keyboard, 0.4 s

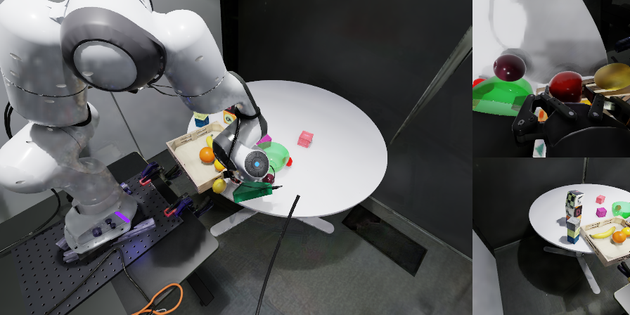R 6 720 553, -14 83 54, -97 0 -25, 86. Camera 758, 0 75 67, 100 0 0

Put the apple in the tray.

> d1 r1 s1 x40
